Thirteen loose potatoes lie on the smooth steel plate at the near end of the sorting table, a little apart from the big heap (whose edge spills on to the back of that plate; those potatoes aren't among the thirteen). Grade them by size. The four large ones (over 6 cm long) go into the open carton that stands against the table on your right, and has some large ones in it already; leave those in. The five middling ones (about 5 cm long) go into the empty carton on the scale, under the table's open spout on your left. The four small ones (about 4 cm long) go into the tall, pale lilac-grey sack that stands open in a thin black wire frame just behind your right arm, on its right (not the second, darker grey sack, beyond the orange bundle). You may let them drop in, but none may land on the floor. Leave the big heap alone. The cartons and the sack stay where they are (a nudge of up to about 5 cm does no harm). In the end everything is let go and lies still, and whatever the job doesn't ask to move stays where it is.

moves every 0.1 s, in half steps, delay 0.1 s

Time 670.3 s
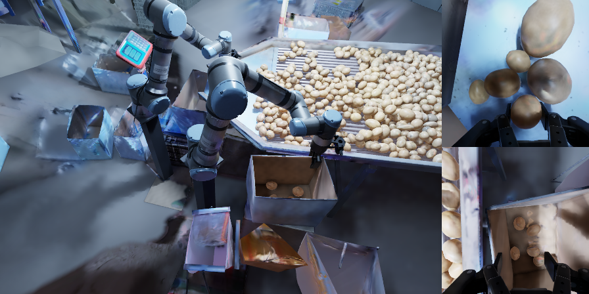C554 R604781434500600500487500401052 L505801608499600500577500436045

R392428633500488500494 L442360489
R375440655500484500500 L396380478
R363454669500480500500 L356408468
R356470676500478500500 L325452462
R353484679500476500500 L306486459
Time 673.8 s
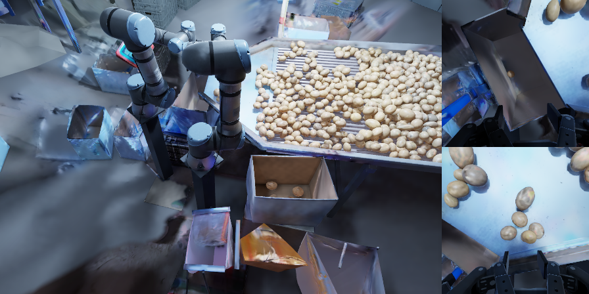C554 R496772569501600500544500410048 L454785601499600500577500436071

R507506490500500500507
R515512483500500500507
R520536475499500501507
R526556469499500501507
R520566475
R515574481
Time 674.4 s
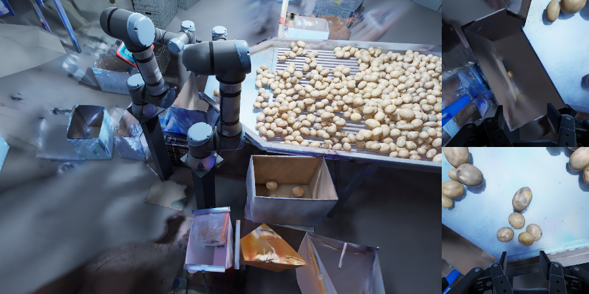C554 R498776567500600500544500410055 L454785601499600500577500436071

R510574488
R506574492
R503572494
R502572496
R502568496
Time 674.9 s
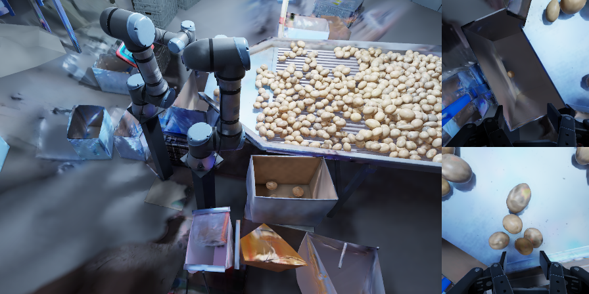C554 R499787566500600499544499410055 L454785601499600500577500436071

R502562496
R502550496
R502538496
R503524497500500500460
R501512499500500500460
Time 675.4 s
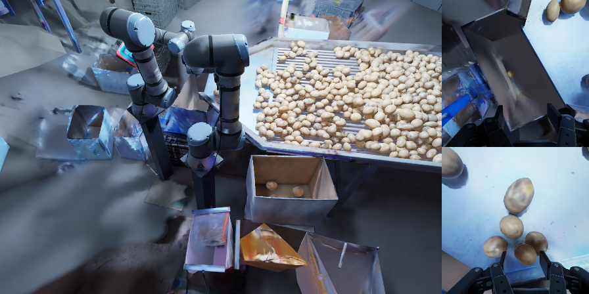C554 R499795566500600499544499410055 L454785601499600500577500436071

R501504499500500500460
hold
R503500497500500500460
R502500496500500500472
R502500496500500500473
